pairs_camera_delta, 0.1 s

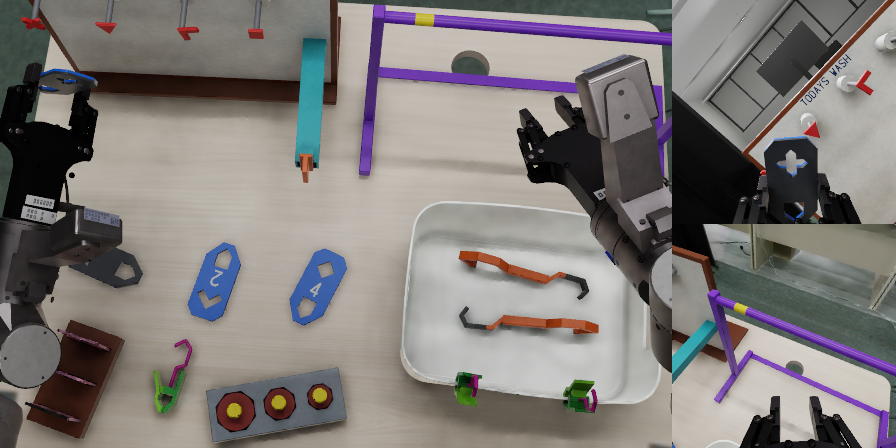R 196 -101 771, -25 -63 74, 94 -35 2, 27. L -274 -136 815, 17 -98 11, 71 20 68, 44. Camera 975, 0 -28 -96

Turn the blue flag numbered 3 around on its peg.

R: position x=-29 y=+1 z=-14 rotation rx=+2.9 ry=+0.5 rz=-7.5 grip=-1 | L: position x=+34 y=+4 z=-6 rotation rx=+2.9 ry=+2.1 rz=+1.0 grip=-11
